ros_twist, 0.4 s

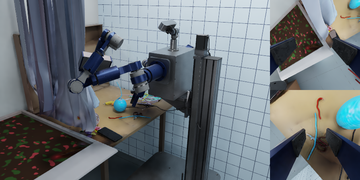R 314 -11 115, 24 29 -93, 76 -65 -1, 46. L 262 470 428, 50 -4 -87, -51 -82 -25, 86. Camera -709 1386 853, 55 -76 -34, -81 -58 0

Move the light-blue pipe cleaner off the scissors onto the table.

right_twist: {linear: {x: 0.038, y: 0.028, z: -0.129}, angular: {x: 0.06, y: -0.06, z: 0.03}}
right_gripper: {position: 0.027}
left_twist: {linear: {x: 0.000, y: 0.000, z: 0.000}, angular: {x: 0.00, y: 0.00, z: 0.00}}
left_gripper: {position: 0.086}
